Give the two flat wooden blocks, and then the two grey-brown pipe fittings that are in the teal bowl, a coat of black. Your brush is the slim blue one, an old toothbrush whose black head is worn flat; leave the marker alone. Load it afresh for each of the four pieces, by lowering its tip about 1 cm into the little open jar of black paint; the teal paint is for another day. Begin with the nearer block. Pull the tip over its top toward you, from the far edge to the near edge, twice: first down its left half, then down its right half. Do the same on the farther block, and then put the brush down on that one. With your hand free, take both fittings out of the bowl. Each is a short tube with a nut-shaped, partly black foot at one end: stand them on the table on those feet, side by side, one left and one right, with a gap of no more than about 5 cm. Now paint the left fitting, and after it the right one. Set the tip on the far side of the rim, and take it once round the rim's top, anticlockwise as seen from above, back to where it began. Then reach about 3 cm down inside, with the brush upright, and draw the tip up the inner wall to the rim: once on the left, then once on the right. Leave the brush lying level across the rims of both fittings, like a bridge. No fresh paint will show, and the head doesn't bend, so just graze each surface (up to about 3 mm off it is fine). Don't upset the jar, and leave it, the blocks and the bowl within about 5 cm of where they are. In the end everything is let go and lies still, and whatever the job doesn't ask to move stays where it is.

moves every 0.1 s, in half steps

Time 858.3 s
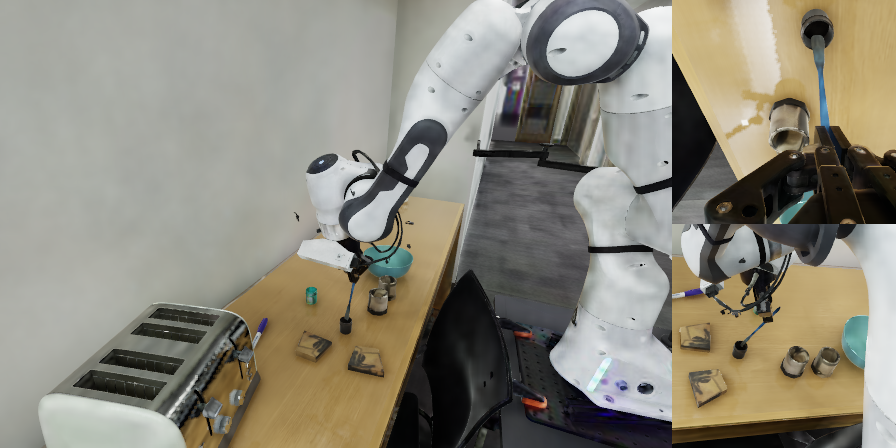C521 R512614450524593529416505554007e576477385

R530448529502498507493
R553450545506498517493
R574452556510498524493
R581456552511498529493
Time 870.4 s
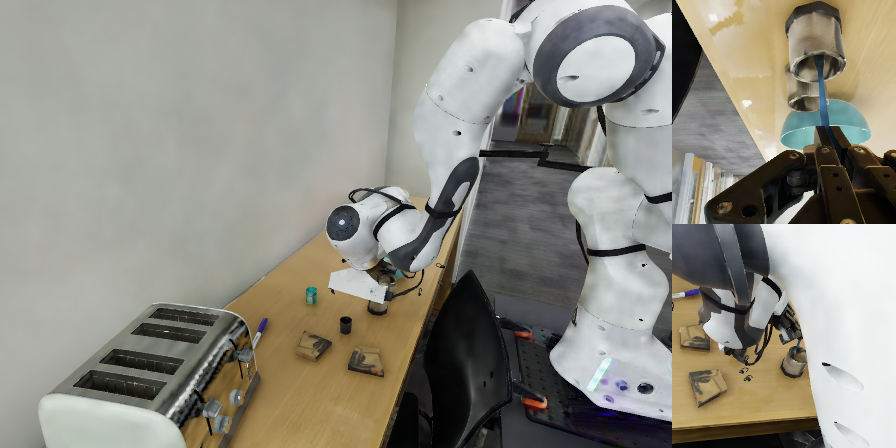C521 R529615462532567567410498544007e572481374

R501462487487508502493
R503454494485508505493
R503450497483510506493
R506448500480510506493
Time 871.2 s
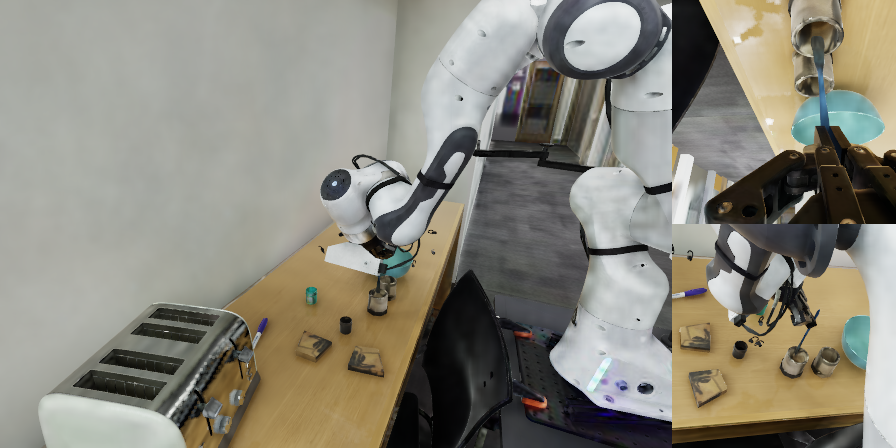C521 R531607466536574556414502552007e578475381

R515558534497492503493
R498560526499488501493
R479556516499484501493
R483528517500492500493
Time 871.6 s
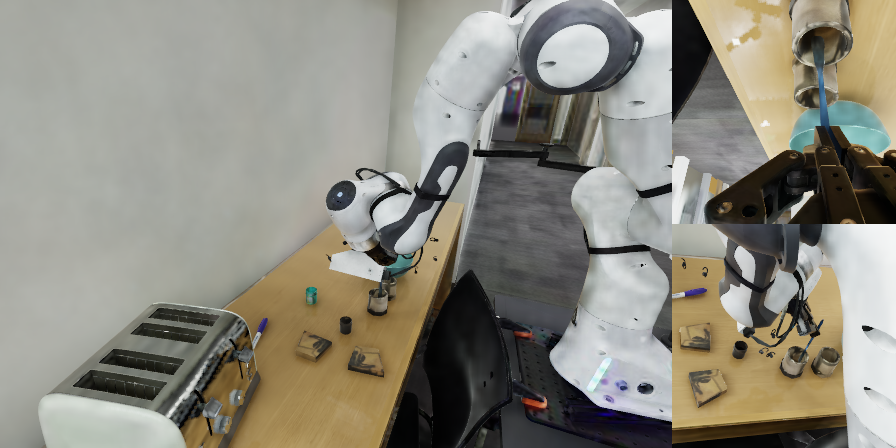C521 R532614469536575556413504549007e573479383

R495500523503500500493
R496480516504508498493
R497468503504514496493
R494460500504516493493
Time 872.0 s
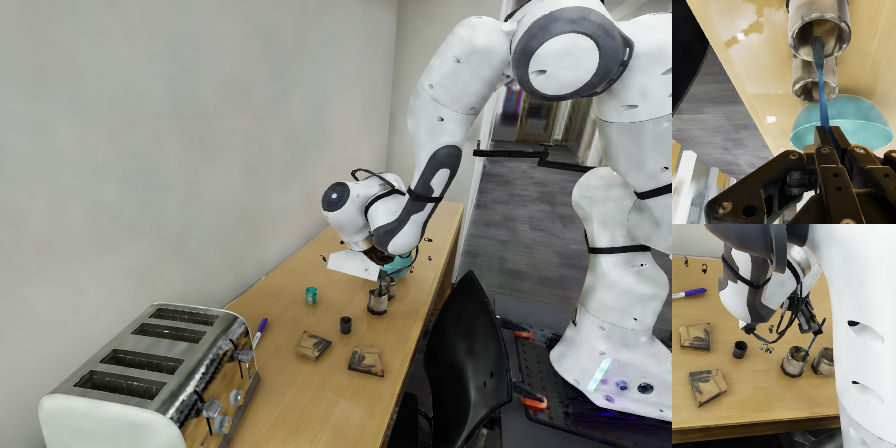C521 R532613472540573556416505553007e572480383

R492454500504518493493
R490454499504518493493
R490454499504518493493
R496456502504512496493
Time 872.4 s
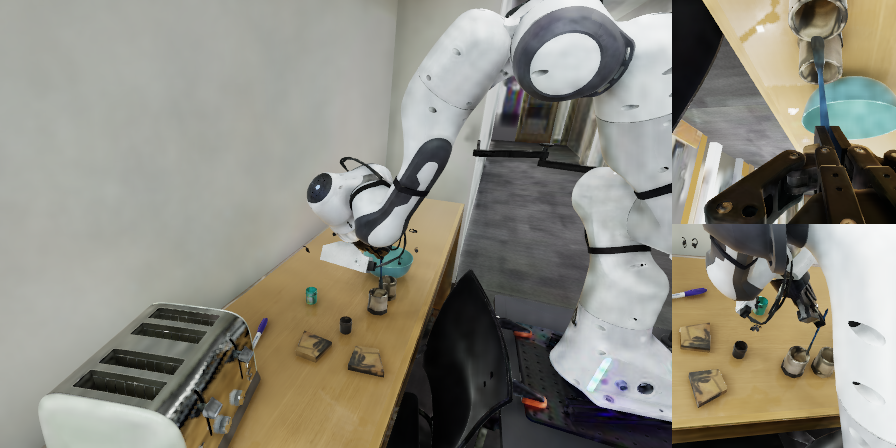C521 R531606471548570553421507561007e572480383

R499456504503506497493
R502468504
R504478501
R504484501
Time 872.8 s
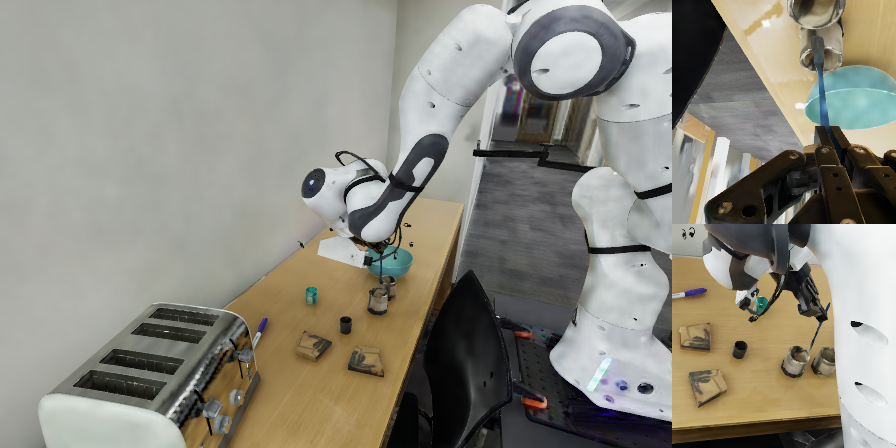C521 R531603472550568553423508563007e572480383

R504486501
R504486501
R503488503
R503488500
R503490500
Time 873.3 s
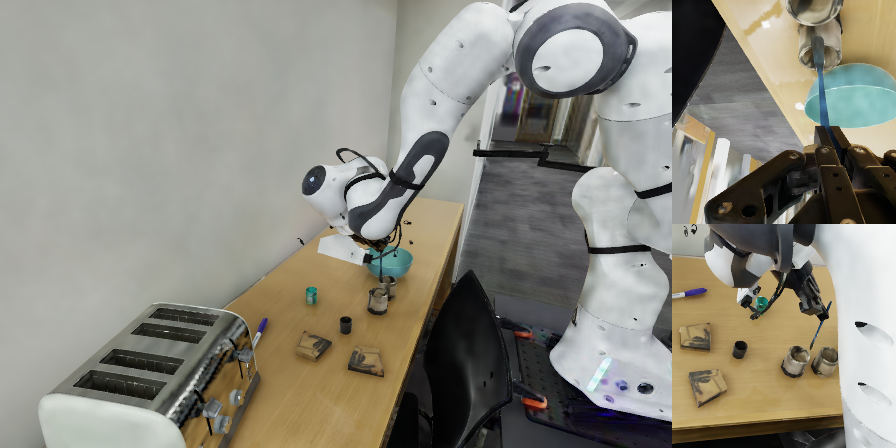C521 R531602472550569553423507563007e573480383

R504494498
R506498497
R506502497
R504502498
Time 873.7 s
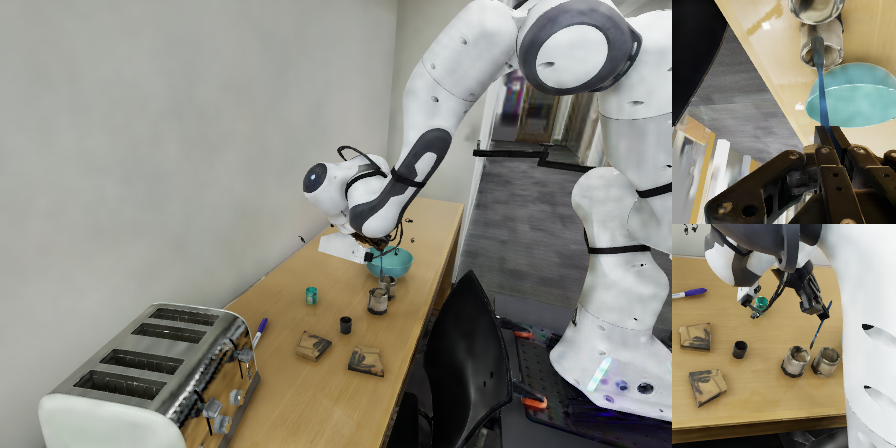C521 R532602472550569552423508563007e573479383

hold
hold
hold
hold
